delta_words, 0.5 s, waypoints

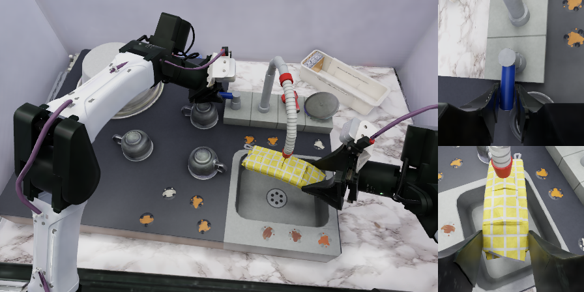R 191 520 248, -83 36 42, 45 2 89, 57. L 1 540 488, 82 56 13, -4 28 -96, 18. Camera 695, 0 85 52, 100 0 0

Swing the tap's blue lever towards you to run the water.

R right 0 close 41 L right 1 down 2 near 16 tipnear 5 ccw 22 close 18
